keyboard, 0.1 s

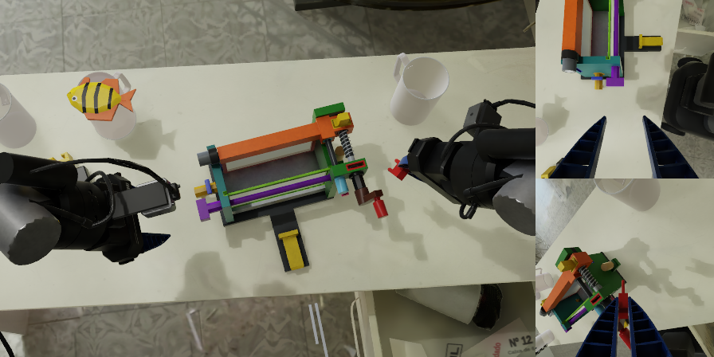R 213 946 291, -35 88 33, 77 47 -43, 11. L -166 943 208, 48 87 14, 27 0 -96, 45. Camera 1125, 0 96 28, 100 0 0

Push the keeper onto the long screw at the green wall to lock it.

R> a7 r7 w2 k5 e5 x11
